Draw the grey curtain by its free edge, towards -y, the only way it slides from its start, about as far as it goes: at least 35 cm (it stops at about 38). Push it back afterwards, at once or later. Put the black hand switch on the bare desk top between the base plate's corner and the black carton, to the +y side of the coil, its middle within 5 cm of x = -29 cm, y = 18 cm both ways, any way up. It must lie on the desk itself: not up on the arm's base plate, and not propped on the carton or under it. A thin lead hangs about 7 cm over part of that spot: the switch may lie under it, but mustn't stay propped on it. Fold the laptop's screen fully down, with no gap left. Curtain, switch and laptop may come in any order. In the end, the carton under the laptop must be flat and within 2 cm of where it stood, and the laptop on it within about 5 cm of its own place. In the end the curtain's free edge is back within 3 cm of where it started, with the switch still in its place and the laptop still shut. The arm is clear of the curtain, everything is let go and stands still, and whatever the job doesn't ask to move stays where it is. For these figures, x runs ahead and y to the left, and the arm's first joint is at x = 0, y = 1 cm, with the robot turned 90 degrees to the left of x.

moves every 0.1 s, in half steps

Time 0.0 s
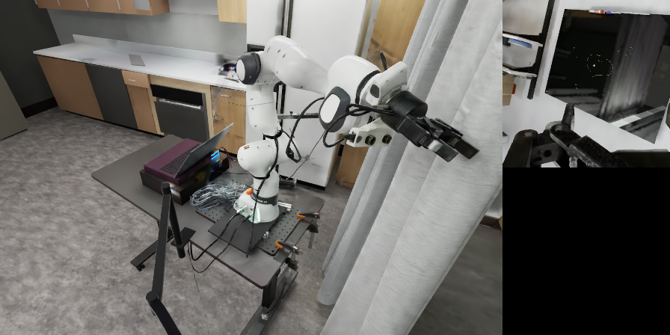C536 R593570346544520413583527549088e510573495

R488500527504494498500
R475500556508488497500
R465500576513482495500
R459506598515474495500
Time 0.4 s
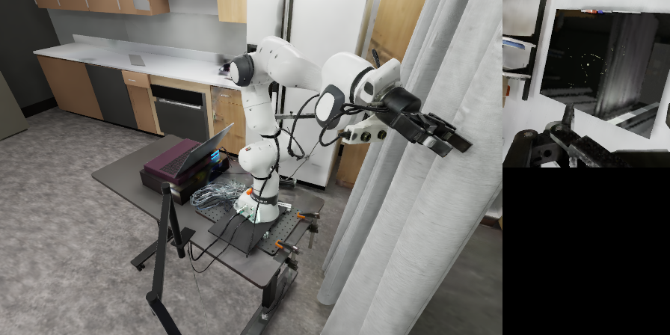C536 R592569350549522416581523553088e502574496

R460512611517466494500
R471516590514470497500
R488522587514466494500
R502526583514462494500
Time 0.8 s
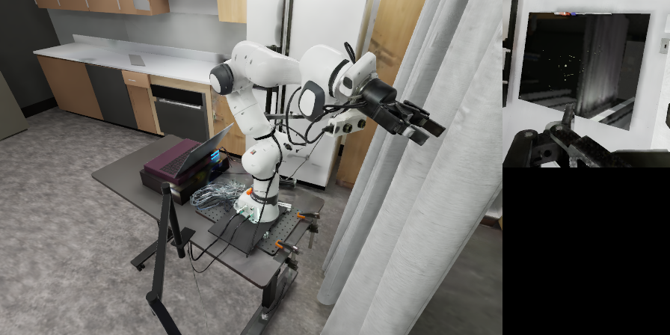C536 R588569362561525425574516565088e484579497

R520530581514454491500
R530528579515450489500
R545528572514450488500
R558528564514448488500
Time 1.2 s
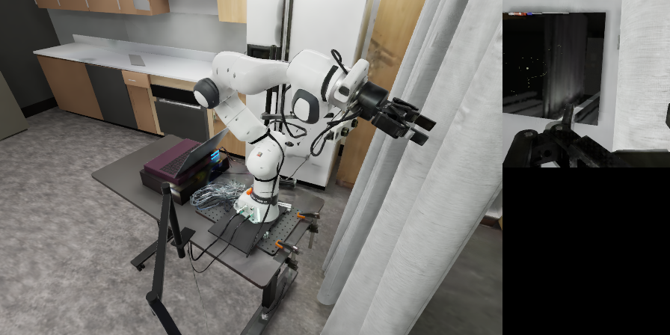C536 R593572371577526442559506580088e469585488

R570524543510456490500
R572520525507466493500
R564514510504476496500
R554502501501482496500
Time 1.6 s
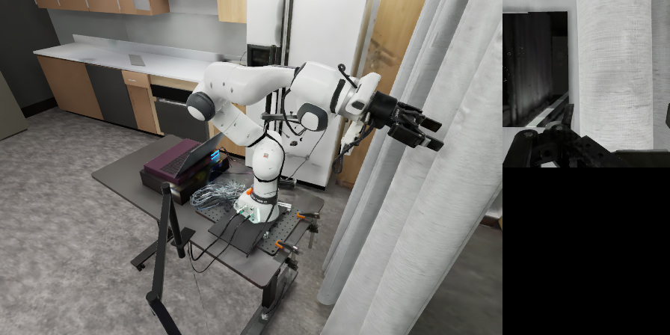C536 R603577375586525457545500589088e464588476

R542494490500490497500
R535492483497494497500
R529490478
R526492478
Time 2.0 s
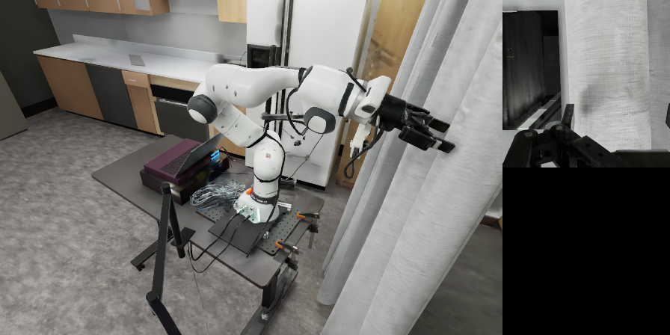C536 R608577375588525460542498591088e466588471

R525492479
R525492479
R523492478
R520492481
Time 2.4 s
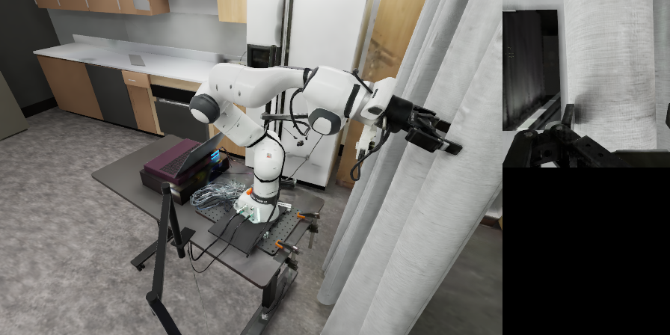C536 R611577374588525460542498591088e468587469

R513490482496500499460
R509490487496500499460
R505490488496500499460
R505490488496500499460
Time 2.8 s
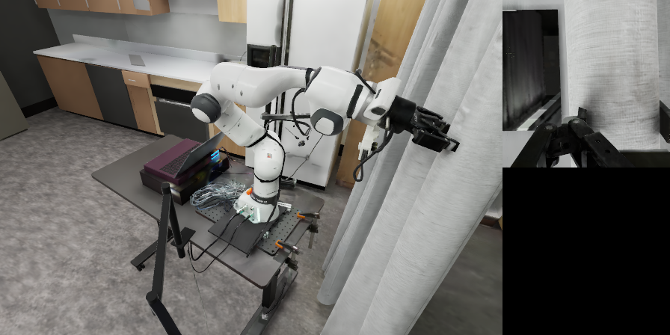C536 R612577373588525460542499591060e469586468

R504490490496500499460
R505492491497500500460
R504496493497500500460
R501498493497500500464
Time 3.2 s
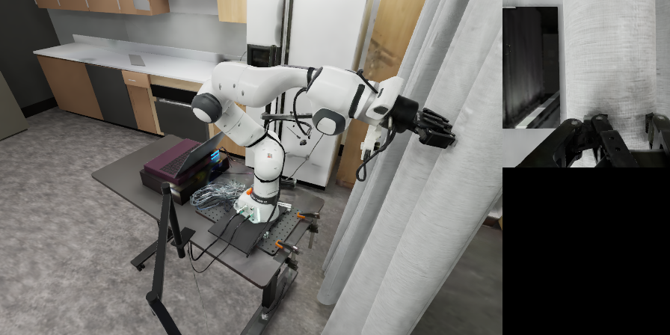C536 R613577372588524460542500591032e470585467

R495498493500500500468
R494498495500500500468
R493498499500500500469
R496498502
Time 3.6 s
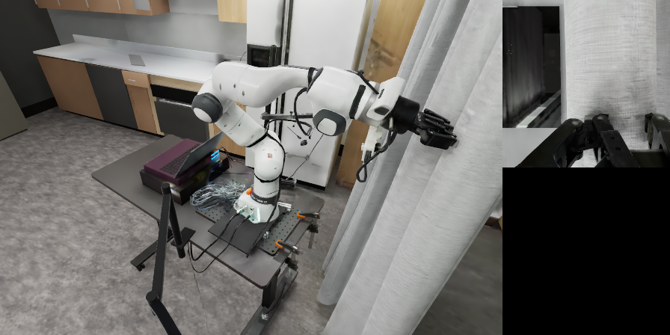C536 R613576371588524459542500591031e470585467

R497498503
R497498503
R497498503
R497498503
R497498503
R497498503
R497498503
R497498503
R497498503
R497498503
R497498503
R497498503
R488498486
R482498470
R471498443
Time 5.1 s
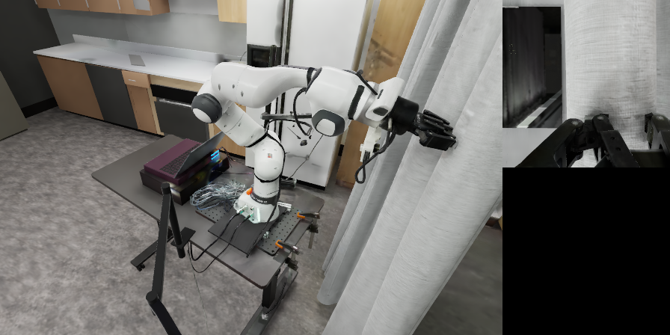C536 R611576369588525459542501591031e470586466

R466498425
R472498430
R476498429
R479498429
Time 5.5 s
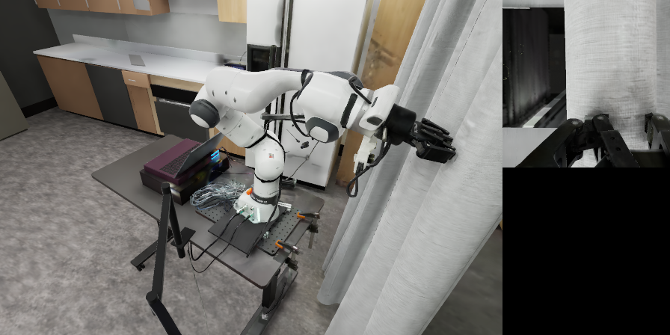C536 R604577357587525458543501590031e469587462

R479498423
R488498445
R488498442
R486498438
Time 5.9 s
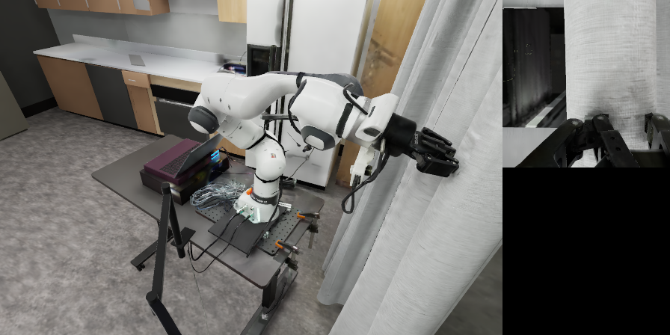C536 R599577347587525458543501590031e469589456

R480498427
R488498445
R486498441
R486498435
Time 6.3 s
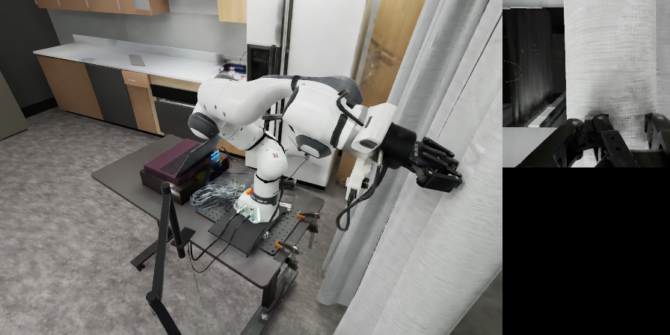C536 R594577337587524458543500590031e469591451

R482498426
R489498444
R489498441
R488498437
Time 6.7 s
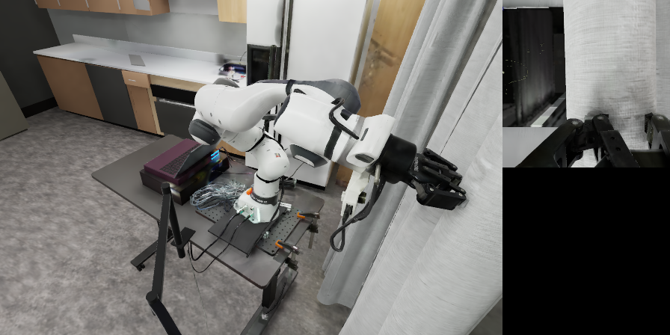C536 R589577328587524458543500590031e470593447

R483498424
R491498442
R489498438
R489498435
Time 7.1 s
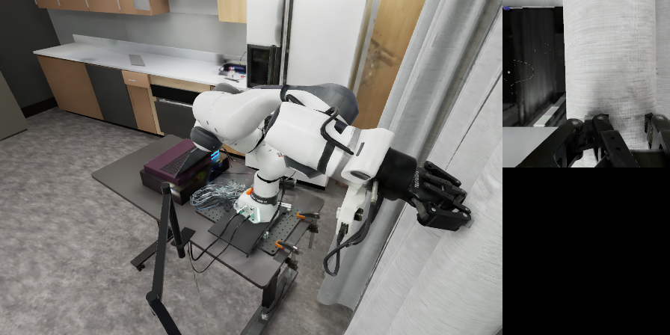C536 R584577316588524458543500590031e472596440

R483498424
R492498444
R489498438
R488498434
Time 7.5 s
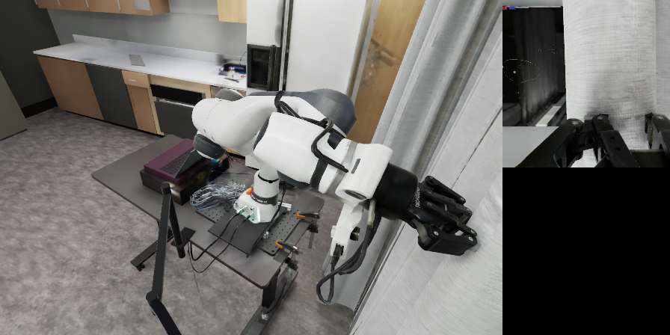C536 R580577306588524458543500590031e475598434

R481498423
R491498442
R489498438
R488500434
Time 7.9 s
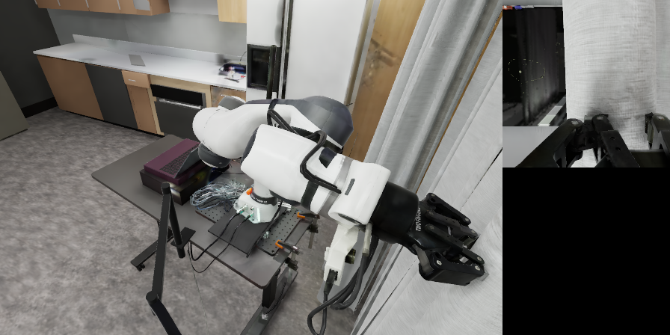C536 R575577296588523458543499590032e478602427

R489500435
R489500438
R492500444
R500500462
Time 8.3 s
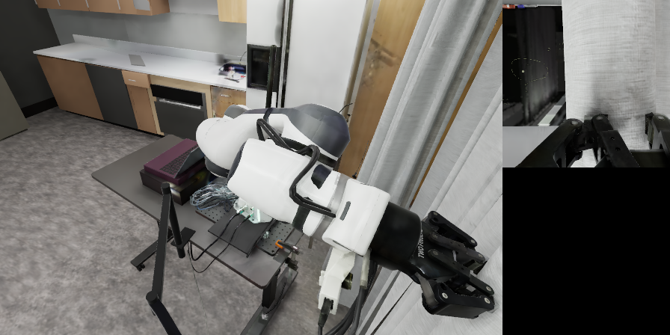C536 R572577288589523460541499591032e484605421

R503500473
R503500494
R503500514499506504490
R514500543499506504490
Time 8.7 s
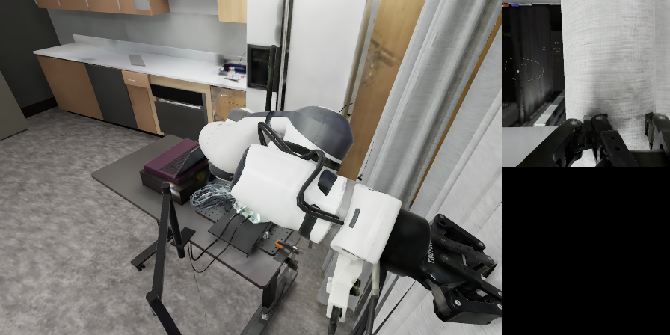C536 R574577287589523461540499592032e485606419

R525500570499506504490
R537500581500504506490
R552500600500502506490
R564500611502502507490
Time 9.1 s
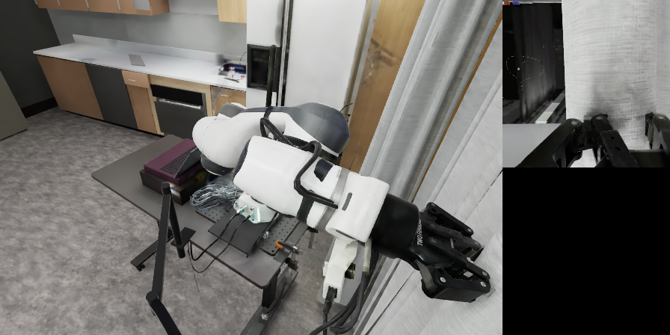C536 R575577294589522460541500591032e479604425

R568500620503502506490
R558500600503502506490
R558500600503502506490
R556500601502504504490
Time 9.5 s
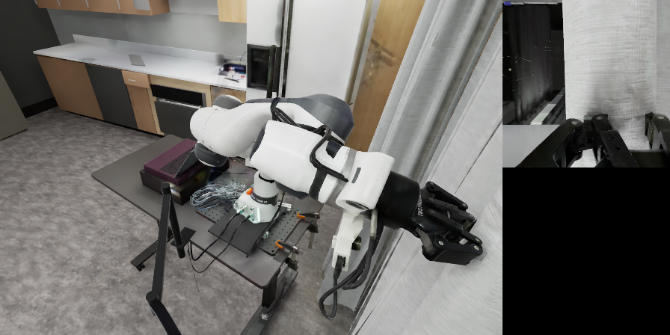C536 R580577306589522460540500591032e474601431

R561500611
R553500593
R555500594
R556498595
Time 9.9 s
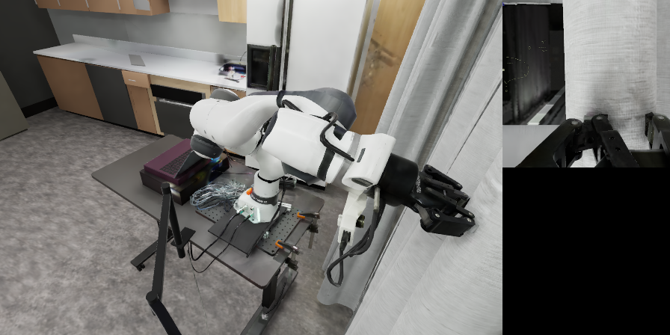C536 R585577317589523460540501591032e470599438

R561498605
R553498587
R553498590
R555498594
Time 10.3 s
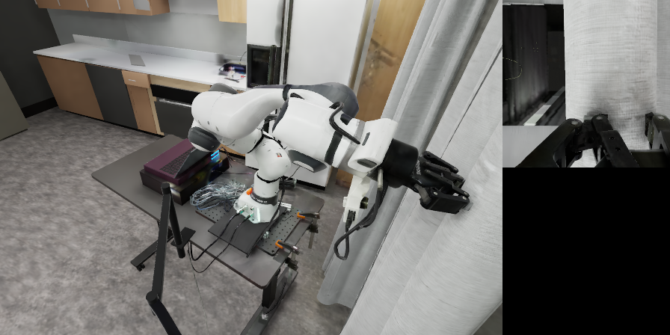C536 R590577328589523461540501592032e469596444

R558498602
R550498584
R553498587
R553498590
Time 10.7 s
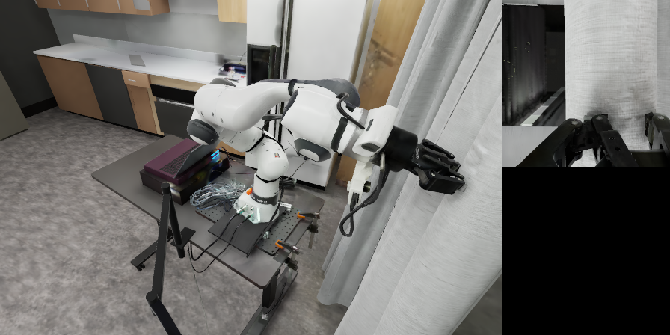C536 R595577338589524461540502592032e467593449

R558498600504504498490
R550498582504504498490
R550498584504504498490
R552498589504506498490
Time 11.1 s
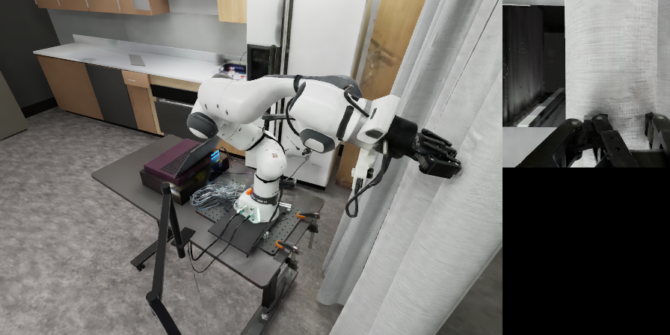C536 R600577349589524461540502592032e467591455

R555498597504506498490
R547498582504506498490
R547498576506506497490
R542496566504506496490
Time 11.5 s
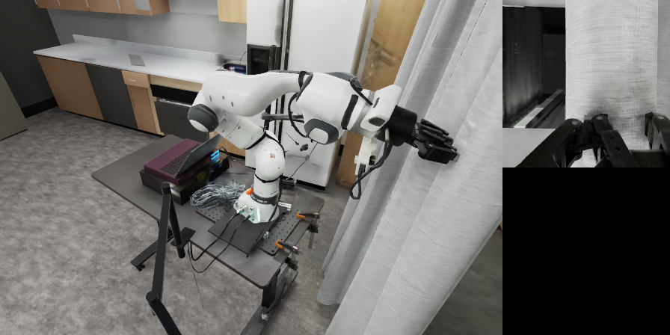C536 R605577359588525461540503592032e467589460

R539496564505506494490
R538496559505506494490
R535496551505506494490
R533496544505504494490
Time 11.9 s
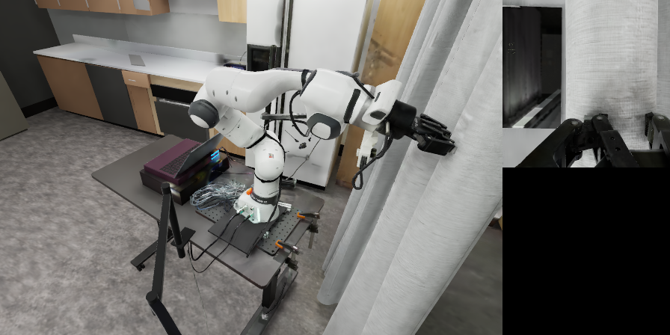C536 R608577366588525461540503592032e468588464

R528496537505504494490
R528496534504504496490
R525496534504506496490
R527496536505506494490
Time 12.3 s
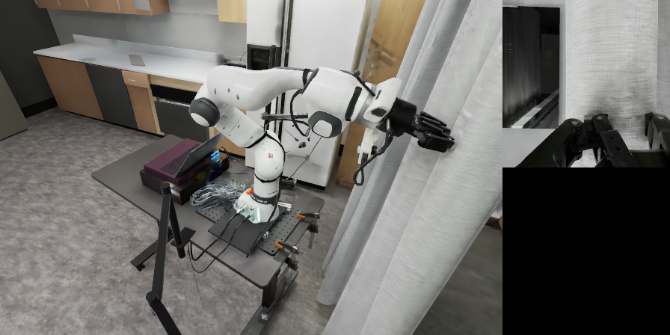C536 R609577369588525461540503592032e468587465

R527496536505506494490
R525496529505504494490
R522496520505504494490
R520496516505504494490
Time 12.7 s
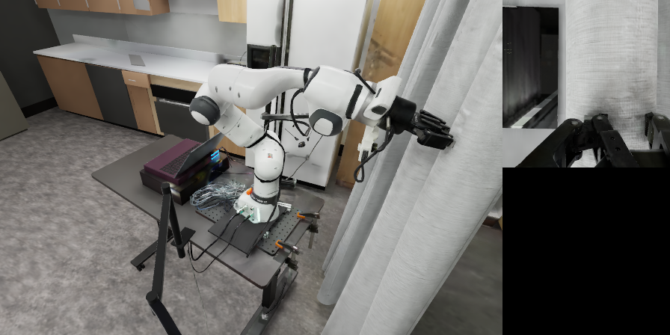C536 R610577371588525461540503592032e468587466

R519496515505504494490
R519496515505504494490
R519496515505504494490
R518496513504504496490
R513496509
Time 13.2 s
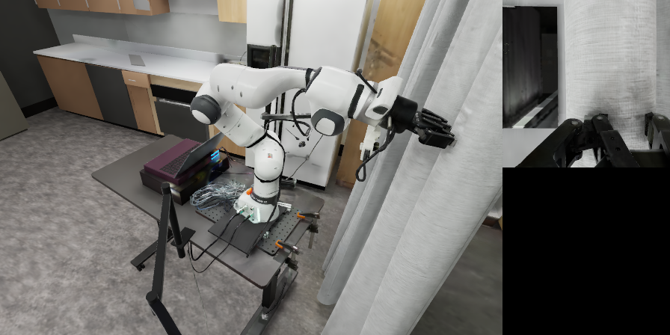C536 R612577373588524460541501591032e469586467

R506496503
hold
hold
R497498500
